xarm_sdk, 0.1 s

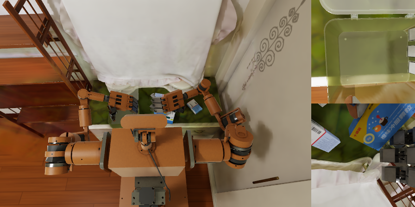R 421 -79 129, 54 31 -78, -33 -78 -54, 54, tips -130 -47 137, -169 -122 127, -129 -138 130, -105 -163 117. L 355 230 103, -12 50 -86, 69 -58 -44, 114, tips -132 40 142, -207 171 113, -182 200 111, -151 224 101. Camera -197 -43 1270, 48 1 -87, -2 -100 -2
right.set_servo_cartesian([420.9, -79.4, 129.2, -145.4, -18.6, -35.2])
right.set_gripper_position(402)
right.move_thumb(-129.8, -47.3, 136.8)
right.move_index(-169.1, -121.8, 127.1)
right.move_middle(-129.0, -138.1, 130.2)
right.move_ring(-105.2, -163.1, 117.5)
left.set_servo_cartesian([355.4, 229.7, 102.5, -153.1, -15.8, 42.3])
left.set_gripper_position(804)
left.move_thumb(-131.8, 40.0, 142.0)
left.move_index(-207.2, 170.6, 112.5)
left.move_middle(-181.7, 200.5, 111.1)
left.move_ring(-151.4, 223.8, 100.7)

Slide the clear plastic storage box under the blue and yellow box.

right.set_servo_cartesian([420.9, -79.5, 129.2, -145.4, -18.6, -35.2])
right.set_gripper_position(390)
right.move_thumb(-129.7, -47.3, 136.8)
right.move_index(-169.3, -121.9, 126.9)
right.move_middle(-128.6, -137.8, 130.3)
right.move_ring(-105.0, -162.9, 117.5)
left.set_servo_cartesian([357.4, 195.4, 102.8, -153.1, -15.8, 41.8])
left.set_gripper_position(799)
left.move_thumb(-131.7, 39.9, 142.1)
left.move_index(-207.3, 170.6, 112.3)
left.move_ring(-151.3, 223.7, 100.8)
